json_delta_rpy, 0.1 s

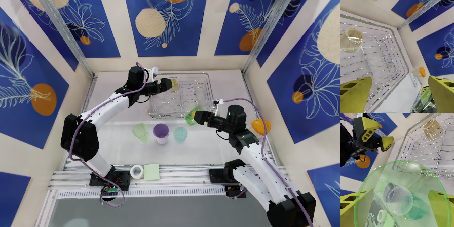R 247 -140 223, 59 75 -32, 35 -58 -73, 80. L 404 3 254, 43 -82 -38, -37 -54 75, 88. Camera -118 -7 854, 51 0 -86, -2 -100 -1

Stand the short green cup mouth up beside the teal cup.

{"right": {"position": {"x": -2.5, "y": -4.0, "z": -6.1}, "rotation": {"roll": -2.7, "pitch": -1.2, "yaw": 0.6}, "grip": 0.42}, "left": {"position": {"x": 6.7, "y": -0.6, "z": -6.4}, "rotation": {"roll": 2.6, "pitch": -1.0, "yaw": -0.2}, "grip": 0.93}}
